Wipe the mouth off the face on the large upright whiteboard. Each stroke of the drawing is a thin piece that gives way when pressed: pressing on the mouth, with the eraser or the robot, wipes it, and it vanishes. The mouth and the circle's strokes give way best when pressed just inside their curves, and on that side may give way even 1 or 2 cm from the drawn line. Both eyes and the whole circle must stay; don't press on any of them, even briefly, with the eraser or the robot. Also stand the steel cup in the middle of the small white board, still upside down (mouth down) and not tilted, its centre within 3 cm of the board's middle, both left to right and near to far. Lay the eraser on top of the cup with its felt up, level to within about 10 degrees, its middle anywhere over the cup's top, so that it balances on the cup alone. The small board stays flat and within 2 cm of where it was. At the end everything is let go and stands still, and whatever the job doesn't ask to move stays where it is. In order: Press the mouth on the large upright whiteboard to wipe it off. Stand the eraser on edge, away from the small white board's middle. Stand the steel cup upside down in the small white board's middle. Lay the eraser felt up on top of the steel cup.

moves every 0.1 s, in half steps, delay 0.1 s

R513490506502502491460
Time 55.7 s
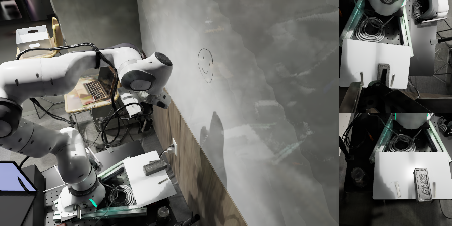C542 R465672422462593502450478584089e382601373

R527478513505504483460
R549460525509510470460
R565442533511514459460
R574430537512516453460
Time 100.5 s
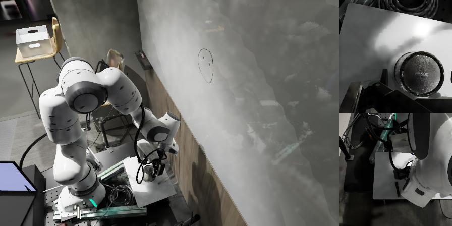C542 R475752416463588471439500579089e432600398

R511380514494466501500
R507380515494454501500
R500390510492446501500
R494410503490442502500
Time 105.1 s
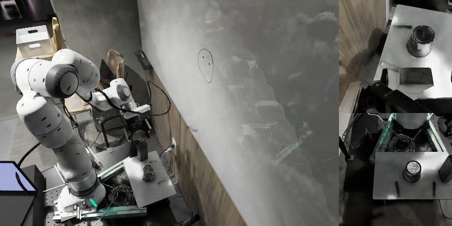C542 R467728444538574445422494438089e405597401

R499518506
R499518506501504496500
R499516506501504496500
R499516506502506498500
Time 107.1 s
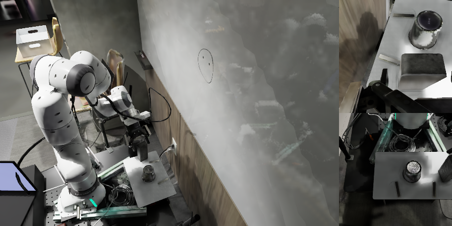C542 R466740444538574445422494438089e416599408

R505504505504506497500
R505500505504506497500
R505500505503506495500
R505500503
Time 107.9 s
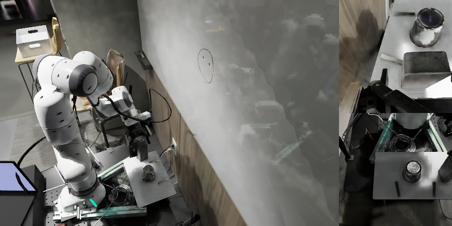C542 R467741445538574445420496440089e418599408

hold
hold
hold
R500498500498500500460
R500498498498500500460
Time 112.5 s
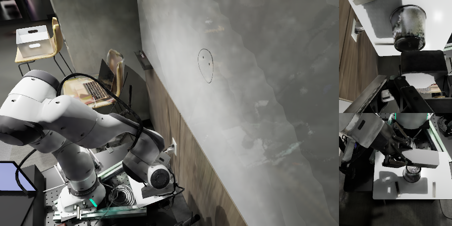C542 R476733413477572565405497470045e409598369

R512532498507498505490
R511522502507498503490
R508522500
R508518500
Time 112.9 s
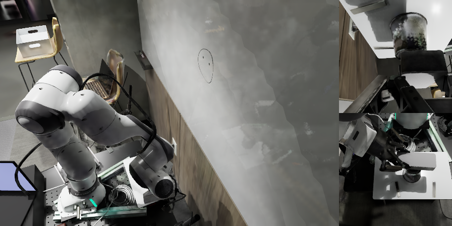C542 R476738412474569568405494469045e420598377

R508516500
R509514502
R509512502
R507512503
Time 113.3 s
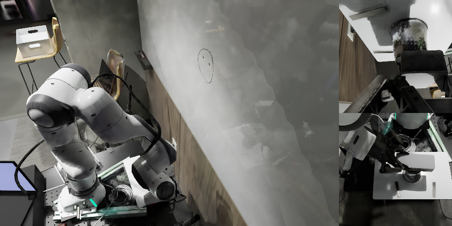C542 R477740412473569568405494469045e425598382

R507512503
R507508503
R509504504
R509502504
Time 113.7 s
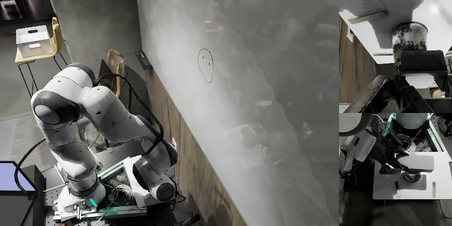C542 R476742411473568568405493469045e428599385

R509502504
R509500504503504495490
R509500504501504496490
R507502503
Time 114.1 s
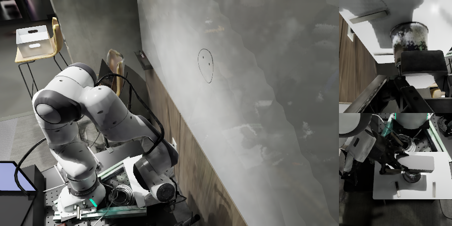C542 R477742412473568568405494469045e428599385

R504502501
hold
hold
hold
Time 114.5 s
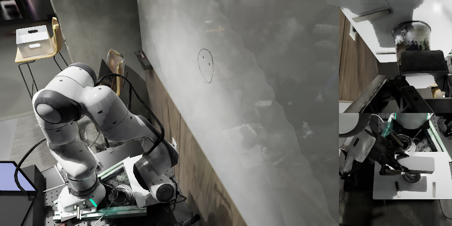C542 R478742412475568569405495470045e428599385

hold
hold
hold
hold
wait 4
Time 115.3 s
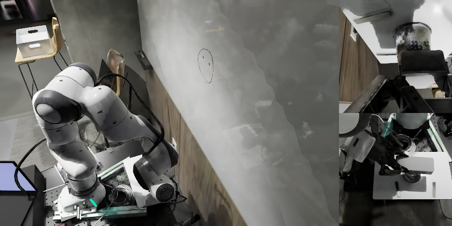C542 R478742412475568569405495470045e428599385

hold
hold
hold
hold
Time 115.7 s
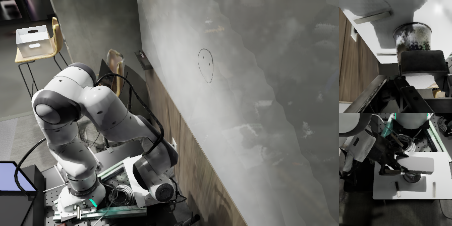C542 R478742412475568569405496470045e428599385

hold
R498500500500498500540
R498500500500498500540
R498500500500498500540
R500498500500498500535
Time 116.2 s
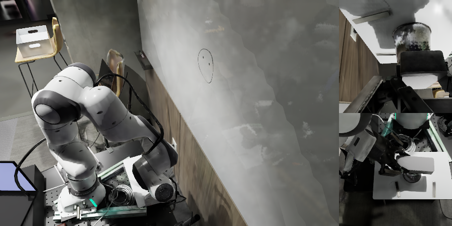C542 R477742412475568569405495470059e428599385

R502498500500500500525
R504498499500500500516
R504498499500500500506
R504498499
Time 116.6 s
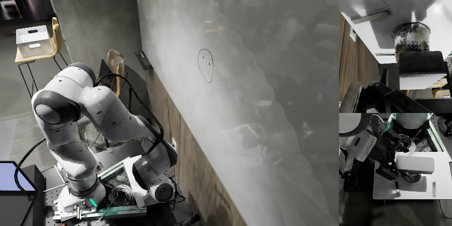C542 R477742412475568569405495470089e428599385

R504498499
R504498499
R504498499
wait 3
R502486489
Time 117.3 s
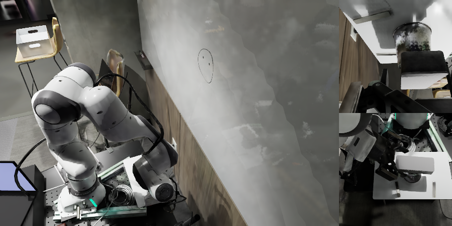C542 R478742412475569568405496470089e427599385

R506472479
R513448459
R518426446
R521408439506504501500
R521398439508506500500
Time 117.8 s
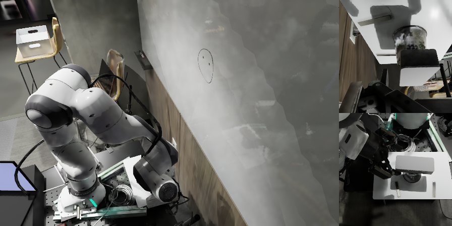C542 R480738406474571566405495468089e423598380

R519396439506504501500
R515400440507504503500
R507428460505502503500
R498456478503502506500
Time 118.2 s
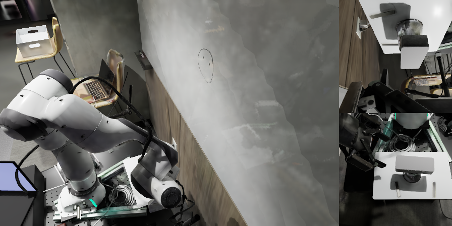C542 R484724397476569568405498469089e413598370

R488480492501500506500
R485494497500500508500
R485496497500500508500
R486496499500500508500
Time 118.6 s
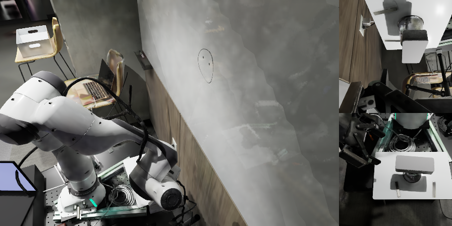C542 R485721395477569569405498470089e409598368

R489498498
R493498497
R497498496
R499498496
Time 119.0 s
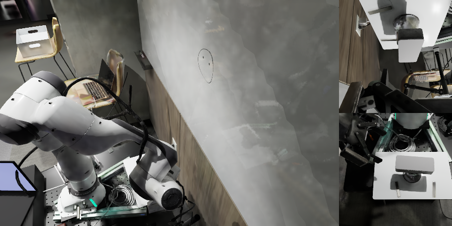C542 R484720395475568569405495470089e409598368

hold
hold
hold
hold
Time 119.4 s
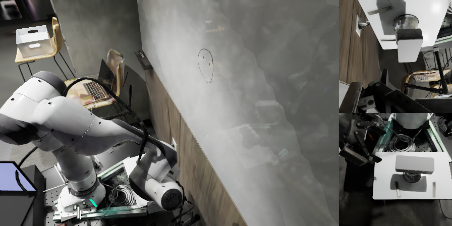C542 R484720395475568569405495470089e409598368

hold
hold
hold
hold
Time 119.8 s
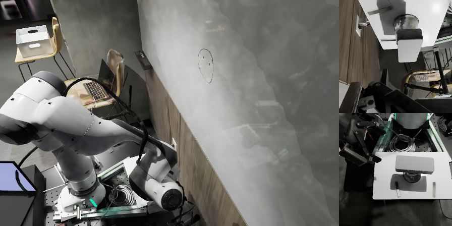C542 R484720395475568569405495470089e409598368

hold
hold
hold
hold
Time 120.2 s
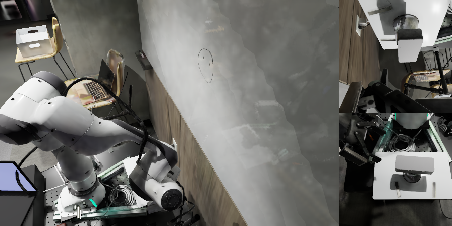C542 R484720395475568569405495470089e409598368

hold
hold
hold
hold
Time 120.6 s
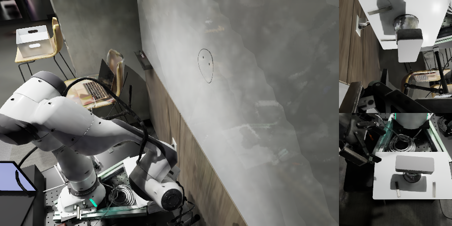C542 R484720395475568569405495470089e409598368

done
